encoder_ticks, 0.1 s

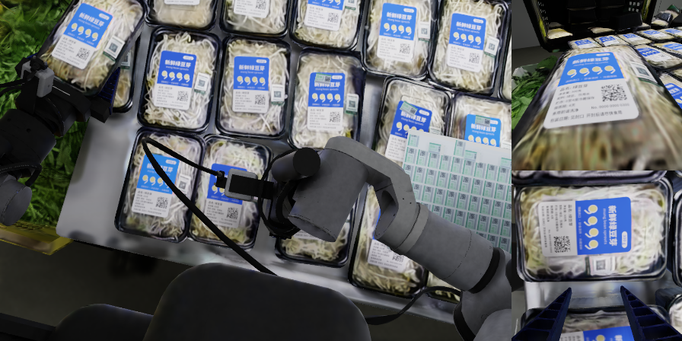R joints -49 -34 57 -110 -54 83 -107, 283 -9 67, 0 32 -95, 100 3 1, 66. L joints 2 58 -27 -90 54 -18 93, 448 341 99, 93 -27 -26, -28 -96 0, 103. Camera 143 -12 1122, 17 4 -98, 21 -98 0
1492,1662,2691,791,1435,2989,825,66,2074,2710,1738,1029,2666,1846,3103,103

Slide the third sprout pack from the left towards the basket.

1497,1667,2698,803,1442,2980,820,66,2074,2710,1738,1029,2666,1846,3103,103
